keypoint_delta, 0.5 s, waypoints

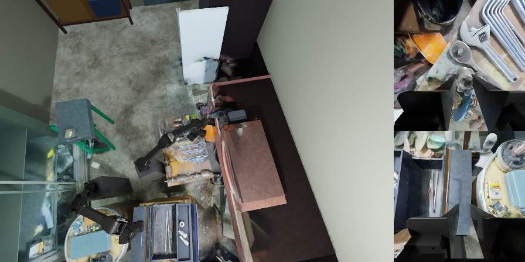R -415 1171 -274, 1 91 -41, -100 -2 -9, 20. L -10 1379 420, 0 100 -1, -64 -1 -77, 25. Camera 1458, 0 95 31, 100 0 0

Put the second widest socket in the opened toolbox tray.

R500500500496500500505500501 L472440353513500531494499474
